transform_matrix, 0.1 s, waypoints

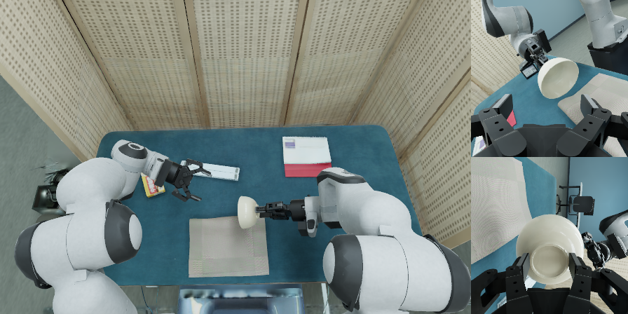R 392 -85 180, 5 95 -29, -1 29 96, 49. L 465 114 238, -31 -91 -29, -77 42 -48, 85. Camera 50 -13 1170, 50 2 -87, 0 -100 -2
right matrix: -0.998 -0.010 0.055 0.392 0.049 0.293 0.955 -0.085 -0.026 0.956 -0.292 0.180; gripper: 0.049
left matrix: -0.552 -0.773 -0.312 0.465 -0.073 0.418 -0.906 0.114 0.831 -0.477 -0.287 0.238; gripper: 0.085

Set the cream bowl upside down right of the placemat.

right matrix: -0.998 0.014 0.055 0.379 0.055 0.501 0.864 -0.116 -0.016 0.866 -0.501 0.185; gripper: 0.009
left matrix: -0.609 -0.729 -0.311 0.488 -0.158 0.496 -0.854 0.146 0.777 -0.471 -0.417 0.223
